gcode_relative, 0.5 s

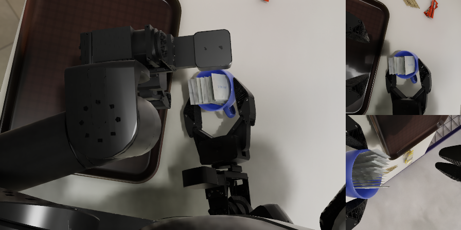R 357 -39 87, 94 30 -14, 29 -57 77, 84. L 318 75 158, 22 -45 -87, -95 -32 -8, 62. Camera 88 233 875, 22 -24 -94, 23 -93 29

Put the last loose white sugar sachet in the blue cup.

T1 G91 G1 X-43.0 Y-70.1 Z1.5 A22.2 B11.7 C12.1 S70.0
T2 G91 G1 X0.2 Y0.8 Z0.2 A0.1 B-0.1 C0.1 S63.5
